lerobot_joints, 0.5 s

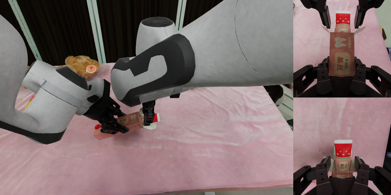R joints 17 -5 10 -143 7 139 63, 410 -25 176, -1 6 -100, -100 -7 1, 49. L joints -16 -2 3 -151 -71 138 89, 405 53 137, 5 -67 -75, -100 -7 0, 43. Camera -12 -18 725, 67 -1 -74, 0 -100 1
{"right_j1.pos": 17.2, "right_j2.pos": -4.7, "right_j3.pos": 10.3, "right_j4.pos": -142.5, "right_j5.pos": 6.7, "right_j6.pos": 138.7, "right_j7.pos": 63.3, "right_grip.pos": 58, "left_j1.pos": -16.3, "left_j2.pos": -1.6, "left_j3.pos": 3.4, "left_j4.pos": -150.8, "left_j5.pos": -71.4, "left_j6.pos": 137.7, "left_j7.pos": 88.5, "left_grip.pos": 51}

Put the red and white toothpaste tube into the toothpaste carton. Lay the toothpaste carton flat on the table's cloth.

{"right_j1.pos": 15.9, "right_j2.pos": -7.6, "right_j3.pos": 6.8, "right_j4.pos": -145.6, "right_j5.pos": 17.8, "right_j6.pos": 139.8, "right_j7.pos": 50.3, "right_grip.pos": 58, "left_j1.pos": -16.3, "left_j2.pos": -1.6, "left_j3.pos": 3.4, "left_j4.pos": -150.9, "left_j5.pos": -71.4, "left_j6.pos": 137.7, "left_j7.pos": 88.5, "left_grip.pos": 4}
